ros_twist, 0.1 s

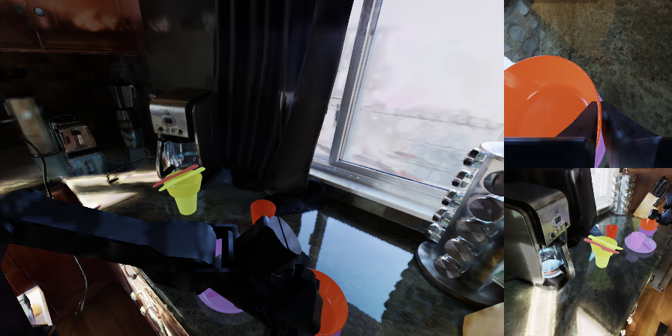R 333 -351 89, 40 -60 -69, -91 -32 -25, 1. Camera 139 -385 478, 68 57 -47, 65 -76 2

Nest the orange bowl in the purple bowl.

twist: {linear: {x: -0.002, y: 0.001, z: -0.049}, angular: {x: 0.00, y: 0.00, z: 0.00}}
gripper: {position: 0.000}
